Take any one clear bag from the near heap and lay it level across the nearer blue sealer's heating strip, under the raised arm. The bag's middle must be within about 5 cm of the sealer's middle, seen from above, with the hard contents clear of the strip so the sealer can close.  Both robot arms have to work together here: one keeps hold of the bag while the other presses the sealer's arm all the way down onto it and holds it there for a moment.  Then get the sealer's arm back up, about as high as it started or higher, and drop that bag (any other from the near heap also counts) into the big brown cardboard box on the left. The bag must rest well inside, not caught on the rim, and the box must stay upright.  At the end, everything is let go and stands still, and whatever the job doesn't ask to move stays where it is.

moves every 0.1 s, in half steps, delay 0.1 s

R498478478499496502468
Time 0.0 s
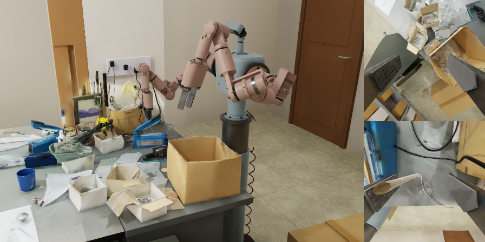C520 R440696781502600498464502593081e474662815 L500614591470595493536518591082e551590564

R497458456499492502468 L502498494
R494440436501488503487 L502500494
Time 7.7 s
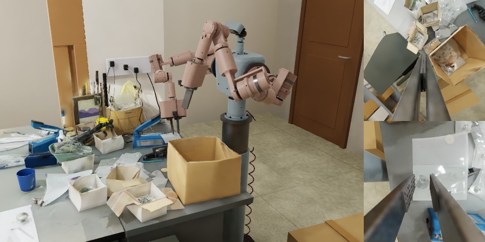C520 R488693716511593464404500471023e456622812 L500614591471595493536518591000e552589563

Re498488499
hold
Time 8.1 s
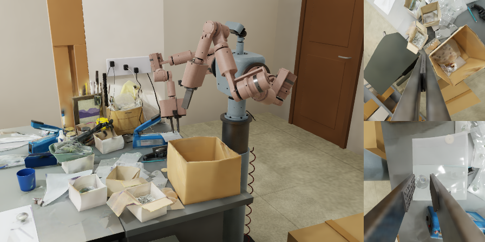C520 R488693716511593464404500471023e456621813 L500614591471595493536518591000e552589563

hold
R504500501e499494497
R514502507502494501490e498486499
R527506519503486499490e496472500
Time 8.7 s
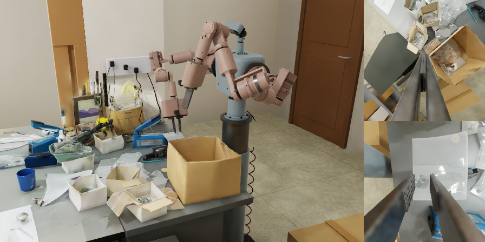C520 R492694719514593466406501465023e455617813 L500614591471595493536518591000e552589563

R544510555508476495490e494434511
R540510564509478493490e496426511
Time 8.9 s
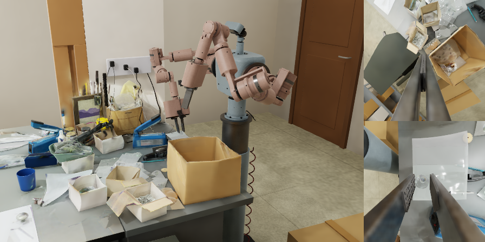C520 R496695724519593470410504456023e455611814 L500614591471595493536518591000e552589563

R536508575509480493490e501416515
R525506582511484493490e504410518
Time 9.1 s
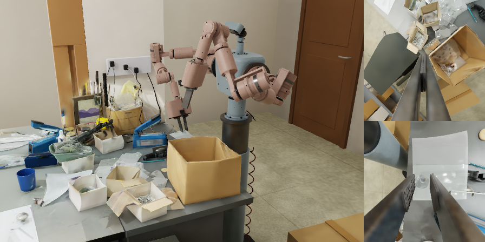C520 R500696729523594473414507450023e454605815 L500614591471595493536518591000e552589563

R512504583511490493490e510404519
R498500580508498495490e517402523
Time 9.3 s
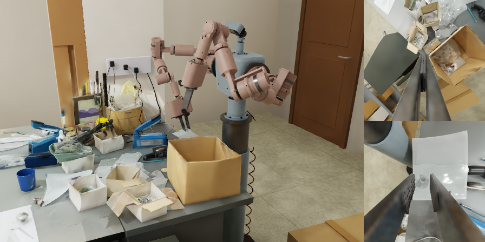C520 R504697740528594479418512444023e455594817 L500614591471595493536518591000e552589563

R483496575507504498490e522404526
R469492572506510500490e527404525
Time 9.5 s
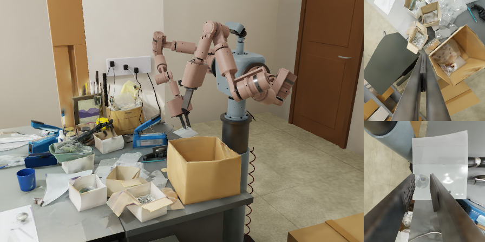C520 R504697748530594482419515444023e457584820 L500614591471595493536518591000e552589563

R455490562503516503490e533410525
R444490558502520507490e535414526
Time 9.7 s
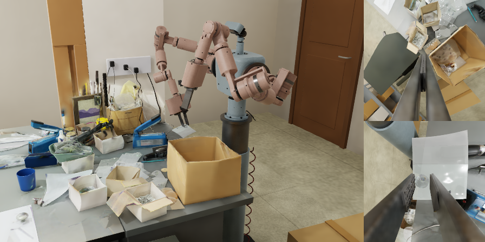C520 R502696753530594483418516445023e459577822 L500614591471595493536518591000e552589563

R436488551500520511490e537424522
R431486547500522513490e537432520
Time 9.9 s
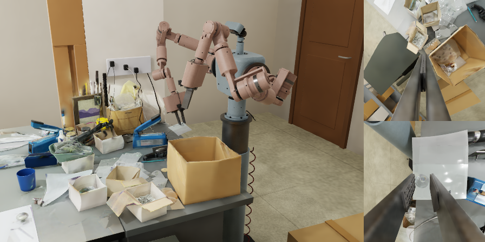C520 R495695760526595480413514453023e463567825 L500614591471595493536518591000e552589563

R435484542500520513490e535442520
R444486535500516511490e529456515
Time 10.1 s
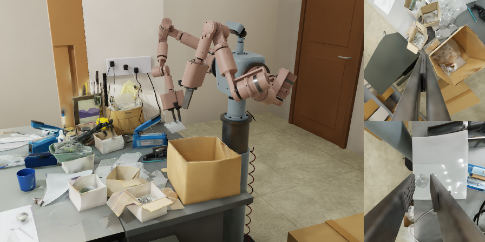C520 R488693765520596478409510459023e467560827 L500614591471595493536518591000e552589563

R456488526501514509490e522468510
R470492517500510506490e514482507
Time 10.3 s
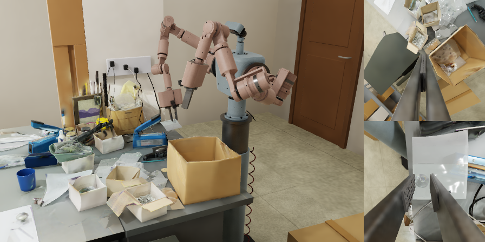C520 R483692768516596478407507464023e470556828 L500614591471595493536518591000e552589563

R487496506e506492502
hold
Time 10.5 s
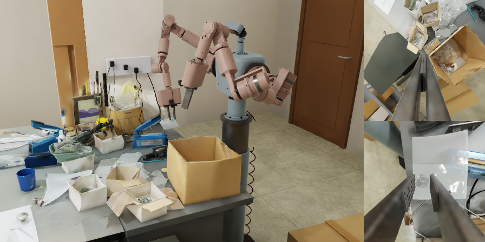C520 R481691769513596477406505466023e471554829 L500614591471595493536518591000e552589563

hold
hold
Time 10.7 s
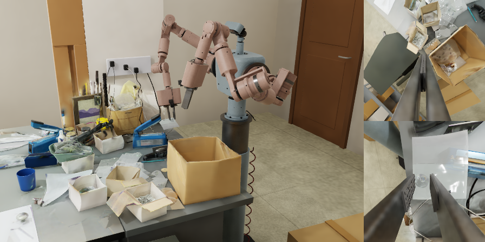C520 R481691769513596477406505467023e471554829 L500614591471595493536518591000e552589563

hold
R471514485496508500490e489518502
R405544462487530501490e466554504
R351570464483546504490e454580508
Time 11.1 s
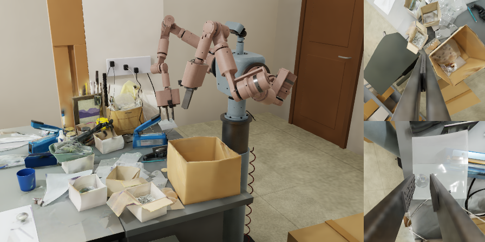C520 R478692768512596475405504468023e470555829 L500614591471595493536518591000e552589563

R373566486490542505490e463570508
R444536501497520501490e483536504
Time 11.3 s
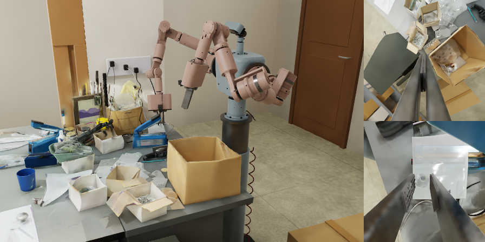C520 R459700763504594466401500487023e465564830 L500614591471595493536518591000e552589563

R490510503
hold
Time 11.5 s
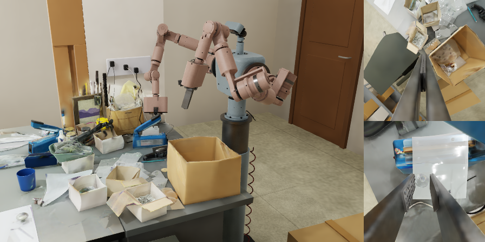C520 R455703763501594466400499493023e464567830 L500614591471595493536518591000e552589563

hold
hold
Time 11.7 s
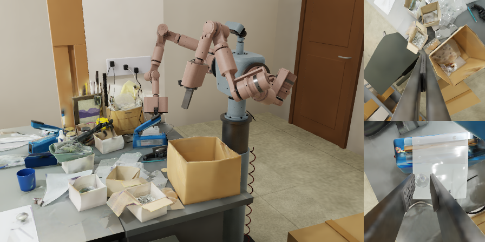C520 R455703764502594466400500493023e464567831 L500614591471595493536518591000e552589563

hold
L495502509502502501500e497502503
L475512531504508500500e485506511
L453526562509516499500e470514523
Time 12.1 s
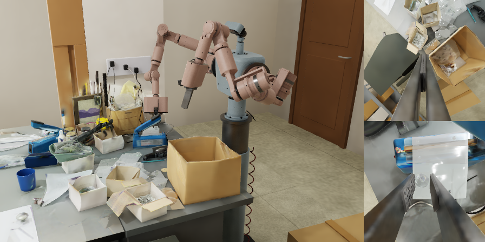C520 R455703764502594466400500493023e464567831 L499614592470595494538518591000e552589564

L433538594513522499500e457522535
L418550621518528498500e446532548
